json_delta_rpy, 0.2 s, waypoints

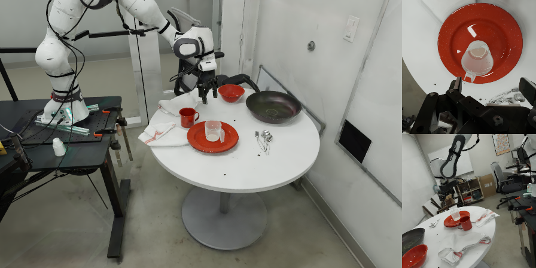R 680 -75 211, 12 -19 -97, 61 79 -8, 88. Camera 544 -1257 911, 6 80 -60, 100 -7 0

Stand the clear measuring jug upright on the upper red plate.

{"arm": {"position": {"x": 2.1, "y": -0.1, "z": -0.9}, "rotation": {"roll": -0.1, "pitch": -0.2, "yaw": -0.2}}}
